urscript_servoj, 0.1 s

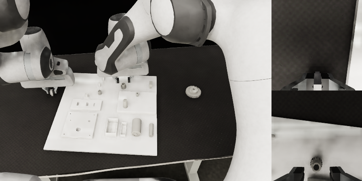R joints 20 41 4 -107 -5 147 71, 580 -1 49, -1 0 -100, 0 -100 0, 36. L joints 2 38 2 -120 -3 157 51, 568 293 20, 0 0 -100, 0 -100 0, 9. Camera -122 3 726, 69 -5 -73, -7 -100 0
servoj([0.3409, 0.7075, 0.0701, -1.8653, -0.0820, 2.5628, 1.2438]) # right
rq_move(137) # right
servoj([0.0273, 0.6567, 0.0426, -2.0919, -0.0555, 2.7461, 0.8986]) # left
rq_move(226) # left

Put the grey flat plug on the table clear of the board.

servoj([0.3407, 0.7043, 0.0702, -1.8698, -0.0819, 2.5643, 1.2438]) # right
rq_move(128) # right
servoj([0.0268, 0.6547, 0.0421, -2.0944, -0.0563, 2.7468, 0.8976]) # left
rq_move(255) # left
